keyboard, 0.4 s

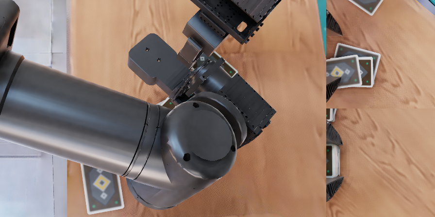R 183 664 293, 0 100 0, 65 0 76, 53. L 154 667 140, -1 100 0, 70 0 71, 69. Camera 696, 19 94 28, 98 -19 0

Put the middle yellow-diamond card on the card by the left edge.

R> w1 x6 L> d26 f1 w3 q5
